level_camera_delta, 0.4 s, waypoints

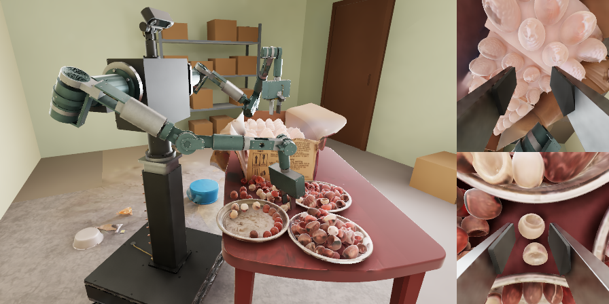R 245 549 900, 19 98 11, 51 0 -86, 39. L 238 251 1296, 0 100 0, -82 0 -57, 40. Camera 578, 0 34 94, 100 0 0

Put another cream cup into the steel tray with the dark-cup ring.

R500504501500500499498 L500500500500500500499
